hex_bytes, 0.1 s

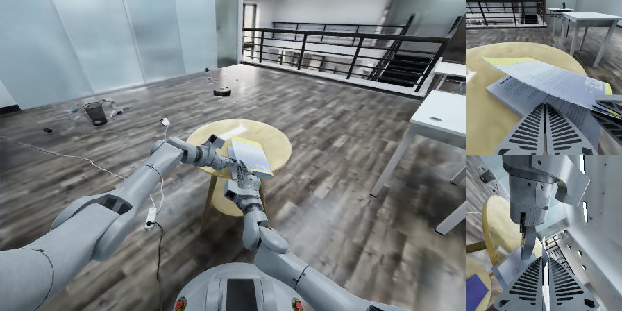R 37 505 631, -12 -1 99, 47 -88 4, 9. L 11 556 704, 63 57 53, 64 1 -77, 0. Base. Camera 584, 0 59 81, 100 0 0

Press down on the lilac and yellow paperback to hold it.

7FA7FE7FF8088087FDFFF7E87FB80D800800800FF2800800800
